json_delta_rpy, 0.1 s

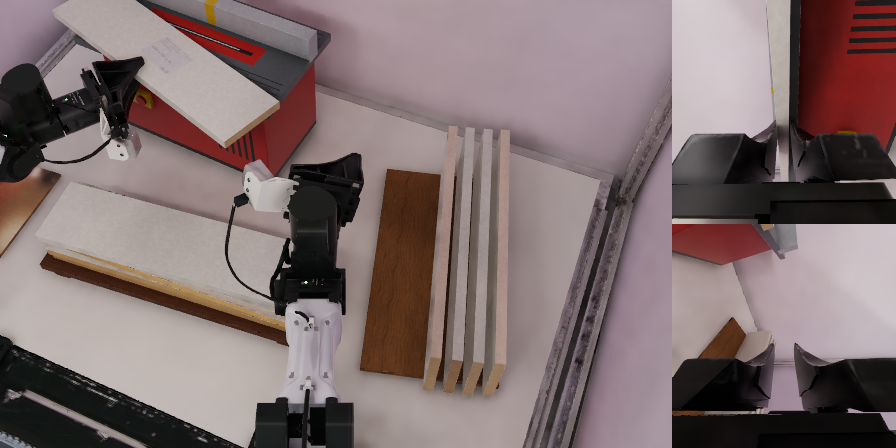R 346 -238 246, 96 27 -10, 15 -19 97, 26. L 438 142 238, 75 -67 0, 0 0 -100, 15. Camera -309 -439 1073, 55 18 -82, 31 -95 0

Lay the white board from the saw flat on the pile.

{"right": {"position": {"x": 1.0, "y": -8.5, "z": 0.2}, "rotation": {"roll": 1.1, "pitch": 1.2, "yaw": -1.4}, "grip": 0.30}, "left": {"position": {"x": -0.8, "y": 0.2, "z": 1.7}, "grip": 0.00}}
